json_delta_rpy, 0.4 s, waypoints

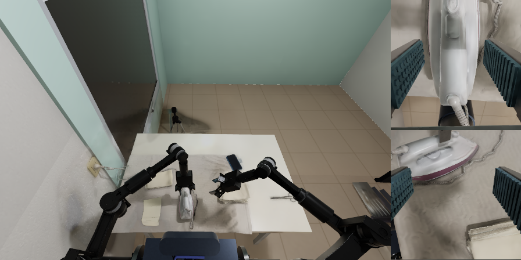R 412 -114 270, 18 55 -81, 95 -30 1, 67. L 430 50 149, -9 -1 -100, 10 -99 0, 53. Camera -60 -15 1257, 68 1 -73, 1 -100 0

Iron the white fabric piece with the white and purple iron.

{"right": {"position": {"x": 1.9, "y": -1.4, "z": 0.4}, "rotation": {"roll": 0.1, "pitch": 0.0, "yaw": -0.3}, "grip": 0.82}, "left": {"position": {"x": -8.5, "y": -1.7, "z": -49.6}, "rotation": {"roll": -0.1, "pitch": 1.2, "yaw": -0.1}, "grip": 0.62}}
